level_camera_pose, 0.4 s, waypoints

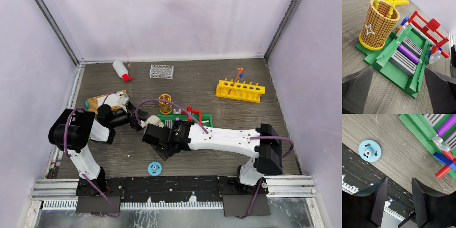R -38 792 291, -25 90 37, 73 -8 68, 41. L -137 849 472, 91 7 40, 38 -50 -78, 87. Camera 950, -3 87 50, 100 3 0
R490698323475590537573492568041 L466712368591507540538450422087

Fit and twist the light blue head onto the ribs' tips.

R480707313493582557598494520040 L466715381598501521521492402087
